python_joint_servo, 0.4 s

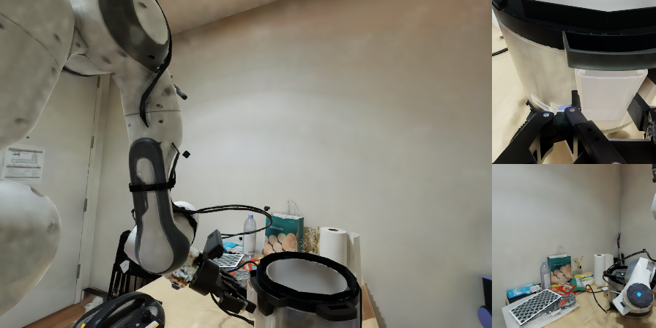R joints 18 16 -13 -146 -107 132 -17, 492 -117 161, 48 -72 -50, -84 -55 -1, 51. Camera -28 -304 484, 92 38 7, 38 -93 4
arm.servo_j([0.313, 0.277, -0.235, -2.546, -1.871, 2.297, -0.295])
arm.gripper.move(0.051)

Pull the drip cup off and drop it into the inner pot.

arm.servo_j([0.248, -0.039, -0.286, -2.627, -1.478, 2.572, -0.864])
arm.gripper.move(0.012)
